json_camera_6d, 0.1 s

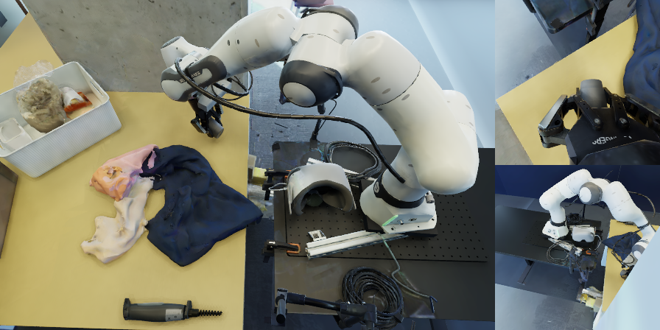R -121 -131 1080, 32 67 67, -54 71 -45, 56. Camera 889, 0 -53 -85
{"arm": {"position": [-0.121, -0.131, 1.080], "rotation": [0.780, 0.218, -0.586, -0.538, 0.712, -0.450], "gripper": 0.056}}

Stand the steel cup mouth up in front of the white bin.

{"arm": {"position": [-0.108, -0.135, 1.068], "rotation": [0.789, 0.214, -0.575, -0.526, 0.719, -0.454], "gripper": 0.015}}
